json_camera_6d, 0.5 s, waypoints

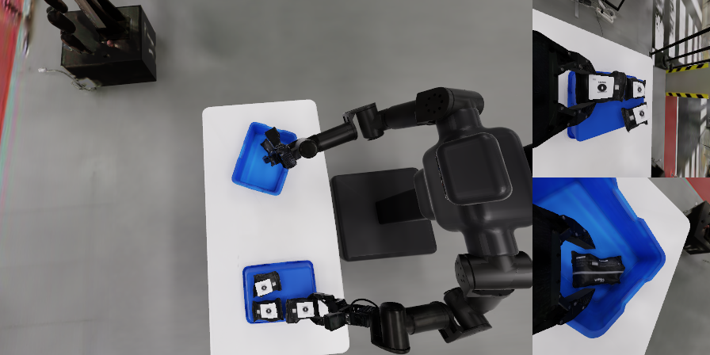R 41 -121 1320, -16 -16 98, 87 -49 6, 91. L 177 519 1075, -64 23 73, -10 -97 23, 63. Camera 1282, 0 -23 -97
{"right": {"position": [0.041, -0.121, 1.320], "rotation": [-0.470, -0.857, -0.212, 0.869, -0.491, 0.060], "gripper": 0.091}, "left": {"position": [0.177, 0.519, 1.075], "rotation": [-0.764, -0.075, -0.641, -0.096, -0.969, 0.226], "gripper": 0.063}}

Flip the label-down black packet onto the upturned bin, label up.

{"right": {"position": [0.041, -0.120, 1.326], "rotation": [-0.472, -0.855, -0.214, 0.868, -0.493, 0.057], "gripper": 0.091}, "left": {"position": [0.177, 0.522, 1.087], "rotation": [-0.765, -0.076, -0.639, -0.094, -0.969, 0.228], "gripper": 0.025}}
